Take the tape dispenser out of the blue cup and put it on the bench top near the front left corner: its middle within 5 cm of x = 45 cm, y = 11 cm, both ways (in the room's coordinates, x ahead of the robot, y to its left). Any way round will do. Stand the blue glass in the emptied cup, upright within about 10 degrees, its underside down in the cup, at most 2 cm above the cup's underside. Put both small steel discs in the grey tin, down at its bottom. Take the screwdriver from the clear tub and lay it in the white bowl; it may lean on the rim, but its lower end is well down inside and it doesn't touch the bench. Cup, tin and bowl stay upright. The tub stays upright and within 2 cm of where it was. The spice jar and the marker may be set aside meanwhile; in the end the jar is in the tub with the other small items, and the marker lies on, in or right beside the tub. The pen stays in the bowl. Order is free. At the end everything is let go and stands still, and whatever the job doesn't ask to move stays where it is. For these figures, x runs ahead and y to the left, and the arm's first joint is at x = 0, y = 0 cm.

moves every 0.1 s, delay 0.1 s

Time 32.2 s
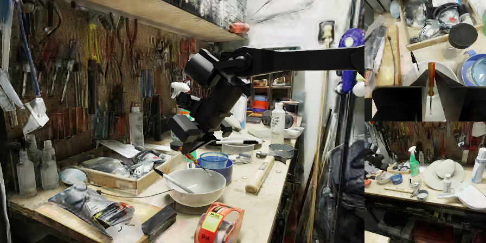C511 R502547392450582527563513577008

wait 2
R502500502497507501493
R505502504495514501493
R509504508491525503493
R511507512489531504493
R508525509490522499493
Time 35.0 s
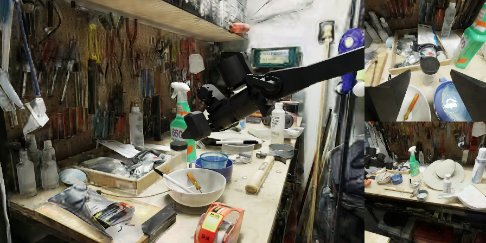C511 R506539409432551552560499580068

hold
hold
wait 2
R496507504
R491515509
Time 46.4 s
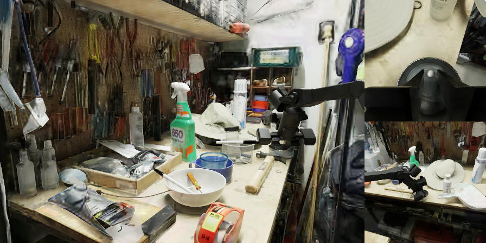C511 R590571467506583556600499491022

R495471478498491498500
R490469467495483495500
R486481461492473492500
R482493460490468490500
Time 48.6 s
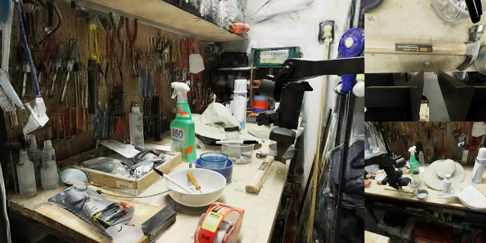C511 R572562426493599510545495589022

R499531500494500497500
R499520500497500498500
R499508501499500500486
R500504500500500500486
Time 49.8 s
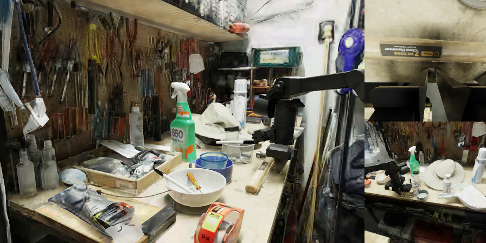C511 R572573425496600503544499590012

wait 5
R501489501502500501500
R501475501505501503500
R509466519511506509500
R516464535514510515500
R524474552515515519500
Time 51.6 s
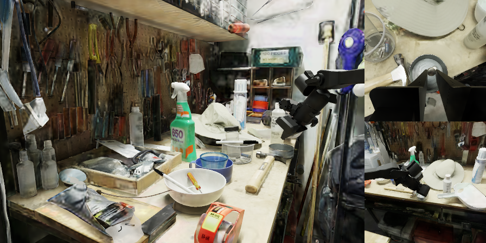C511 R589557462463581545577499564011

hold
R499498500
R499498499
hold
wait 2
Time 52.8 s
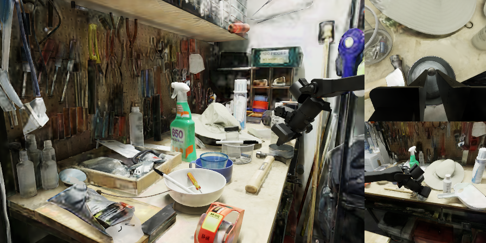C511 R586565465463581545576498565011

R494515507
R498506504500500500514
R499502501500500500512
R500499500500500500508
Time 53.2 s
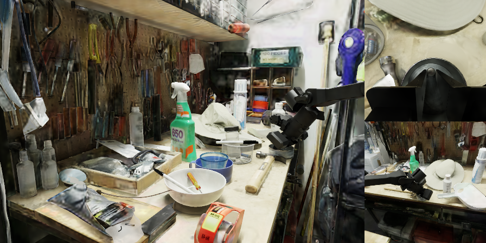C511 R584571467464582545576498565021

hold
hold
hold
hold
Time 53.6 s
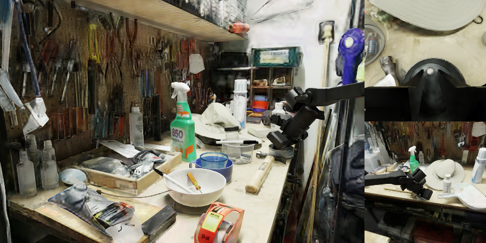C511 R584570467464582545576499565023

R503491497
R506482493
R510468488501500500505
R512458484501500501505
R512456484502500501518
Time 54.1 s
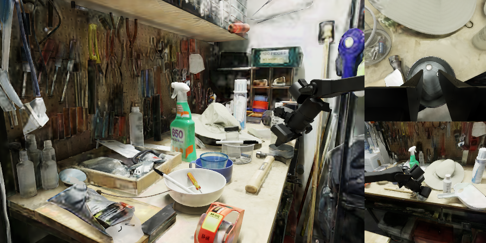C511 R587562464464581545577498564027

R511459486503500501515
R508469490503500500513
R506478493
R502490496
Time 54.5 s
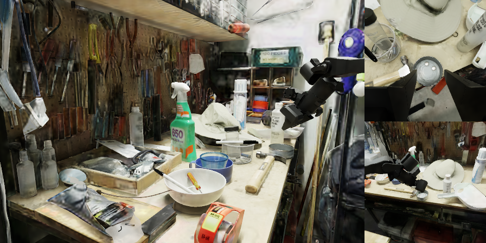C511 R591547459463579548577497564048

R500497498
hold
hold
hold
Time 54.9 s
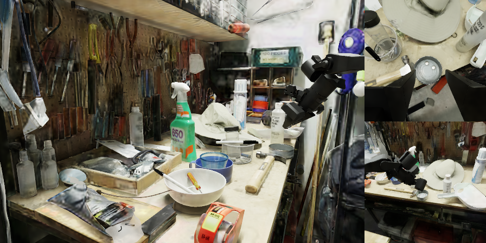C511 R591545459463579548577497564050

hold
hold
hold
hold
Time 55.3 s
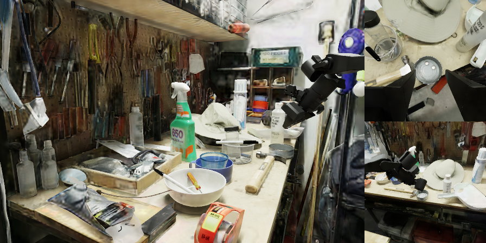C511 R591545458463579548577497564050

hold
hold
hold
hold
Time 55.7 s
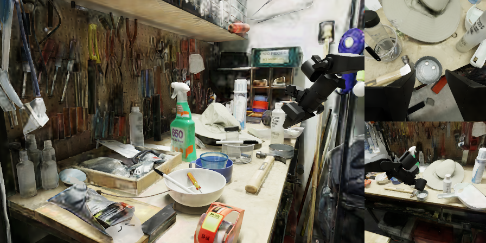C511 R591545458463579548577497564050

hold
hold
hold
hold
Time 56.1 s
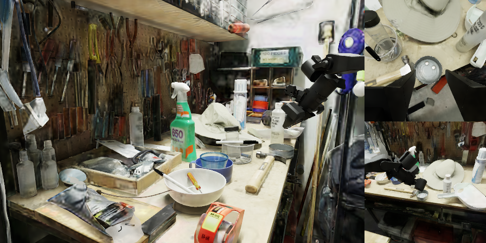C511 R591545458463579548577497564050

done
